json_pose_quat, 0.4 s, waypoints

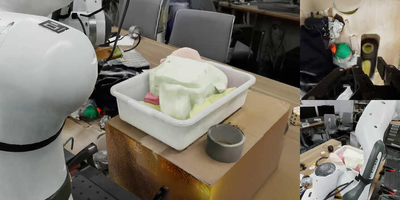R 455 481 241, 3 24 -97, -99 16 1, 26. Camera -128 -355 727, 65 58 -49, 66 -75 0
{"arm": {"position": [0.455, 0.481, 0.241], "rotation": [0.089, -0.643, 0.757, 0.080], "gripper": 0.026}}

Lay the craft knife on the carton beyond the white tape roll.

{"arm": {"position": [0.463, 0.375, 0.394], "rotation": [0.091, -0.606, 0.787, 0.071], "gripper": 0.000}}
